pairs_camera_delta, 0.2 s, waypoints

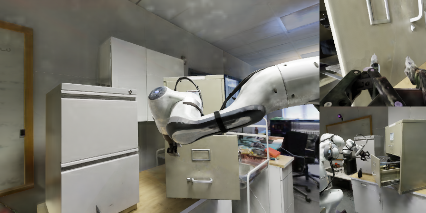R 87 213 739, 26 72 64, -26 69 -68, 48. Camera 552, -3 -100 3

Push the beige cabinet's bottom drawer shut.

position x=+24 y=+1 z=+65 rotation rx=+1.4 ry=-2.5 rz=-1.9
